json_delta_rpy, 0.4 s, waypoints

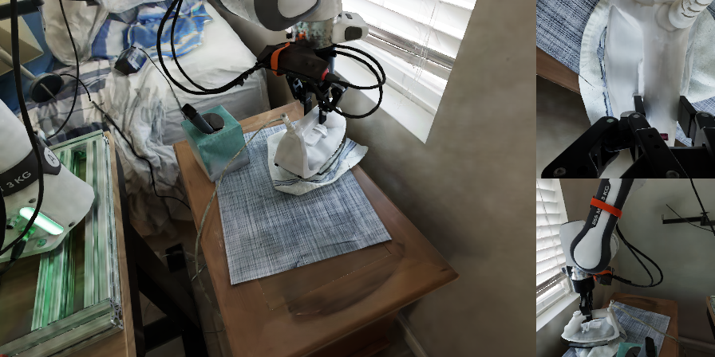R 551 -5 143, -1 2 -100, -44 90 2, 35. Camera 273 -488 551, 19 65 -74, 91 -40 -12

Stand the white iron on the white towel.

{"arm": {"position": {"x": 2.5, "y": -6.4, "z": -12.0}, "rotation": {"roll": -0.7, "pitch": 0.0, "yaw": -0.2}, "grip": 0.00}}
